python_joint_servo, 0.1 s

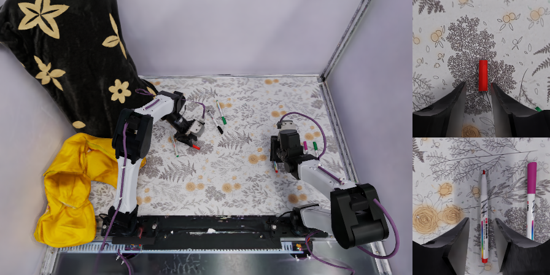R joints 12 70 26 -3 8 9, 288 -260 55, 70 1 -72, 1 -100 -1, 28. L joints -19 130 97 -65 46 101, 350 82 35, -33 -62 -71, -88 47 0, 28. Camera -170 11 972, 50 2 -87, 0 -100 -2
right.servo_j([0.212, 1.226, 0.451, -0.048, 0.138, 0.162])
right.gripper.move(0.028)
left.servo_j([-0.331, 2.274, 1.694, -1.140, 0.801, 1.769])
left.gripper.move(0.028)

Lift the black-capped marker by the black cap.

right.servo_j([0.210, 1.138, 0.547, -0.253, 0.139, 0.159])
left.servo_j([-0.334, 2.181, 1.732, -1.218, 0.809, 1.697])
left.gripper.move(0.033)
